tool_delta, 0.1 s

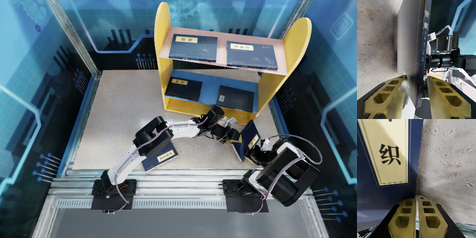R 350 837 257, -36 89 27, 72 45 -53, 0. L 281 755 309, 86 29 -41, 25 -96 -15, 37. Camera 849, 0 86 50, 100 1 0

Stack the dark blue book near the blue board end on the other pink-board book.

R499502499499501503500 L493469512511498496496
